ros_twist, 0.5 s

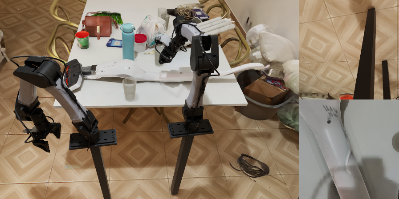R 359 -160 170, 33 38 -86, 85 -52 9, 87. L 53 433 -73, -28 -19 -94, 91 -37 -19, 94. Camera -647 102 907, 68 -13 -72, -16 -99 3

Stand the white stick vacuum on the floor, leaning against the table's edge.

right_twist: {linear: {x: -0.004, y: 0.043, z: -0.059}, angular: {x: 0.03, y: -0.05, z: 0.33}}
right_gripper: {position: 0.085}
left_twist: {linear: {x: -0.092, y: 0.005, z: -0.107}, angular: {x: 0.02, y: 0.23, z: 0.31}}
left_gripper: {position: 0.094}
